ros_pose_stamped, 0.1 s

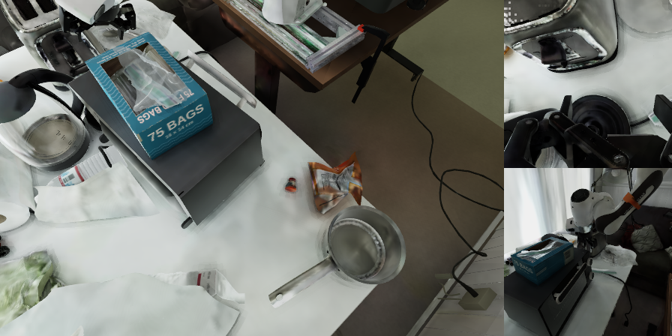R 586 -17 172, 22 -48 -85, -94 12 -31, 87. Camera 663 662 623, -29 -35 -89, -78 62 1
pose: {position: {x: 0.5855, y: -0.0172, z: 0.1721}, orientation: {x: 0.608, y: -0.745, z: 0.265, w: 0.071}}
gripper: {position: 0.0873}

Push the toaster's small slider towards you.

pose: {position: {x: 0.5927, y: -0.0210, z: 0.1644}, orientation: {x: 0.623, y: -0.728, z: 0.276, w: 0.074}}
